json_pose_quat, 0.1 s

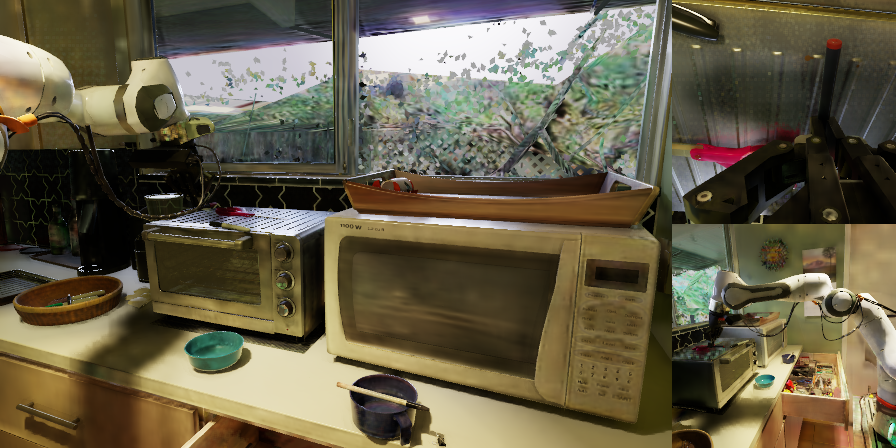R 783 188 293, 36 9 -93, -23 97 0, 7. Camera 52 -625 438, 85 49 -19, 50 -87 -1
{"arm": {"position": [0.783, 0.188, 0.293], "rotation": [0.188, -0.112, 0.975, 0.024], "gripper": 0.007}}

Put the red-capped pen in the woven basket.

{"arm": {"position": [0.777, 0.199, 0.293], "rotation": [0.188, -0.127, 0.973, 0.026], "gripper": 0.000}}
